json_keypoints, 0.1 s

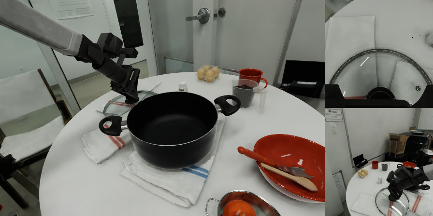R 594 173 57, 63 19 -76, 28 -96 -1, 43. Camera 332 -357 356, 52 66 -54, 73 -67 -11
{"arm": {"points": [519.1, 150.2, 147.4, 585.6, 203.0, 57.0, 603.2, 142.9, 56.6]}}

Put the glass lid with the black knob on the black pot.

{"arm": {"points": [521.1, 153.4, 176.5, 595.5, 186.3, 87.8, 601.2, 167.1, 87.7]}}
